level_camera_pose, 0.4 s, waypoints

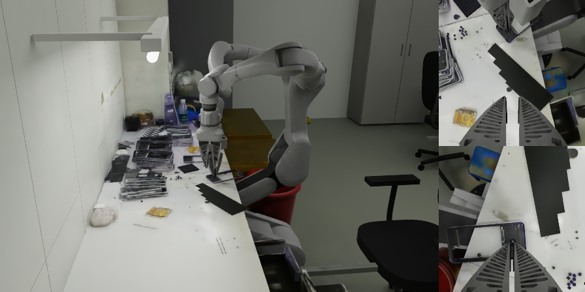R -25 773 1753, 0 100 0, -89 -1 -45, 5. L -36 639 1529, 1 100 6, 99 0 -15, 24. Camera 808, 0 34 94, 100 0 0
R494693688500600500411499455005 L491660632501600506599500485024

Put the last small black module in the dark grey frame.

R494693688499600500411499455002 L491660632501600506599500486025
